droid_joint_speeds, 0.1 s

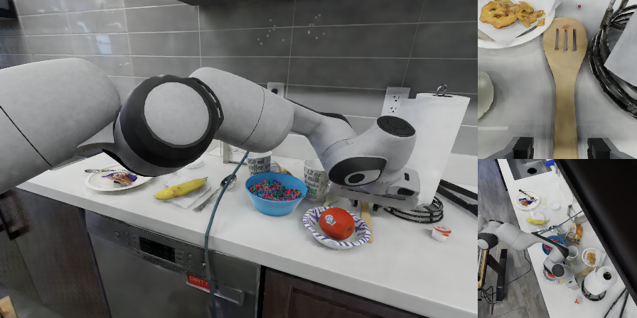R joints -7 72 -30 -50 56 130 -17, 803 -283 30, 42 12 -90, 28 -96 1, 41. Camera 137 -371 400, 72 58 -38, 64 -77 1

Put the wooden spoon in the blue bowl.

[-0.03, 0.08, 0.02, 0.10, -0.01, 0.00, 0.06, 0.46]
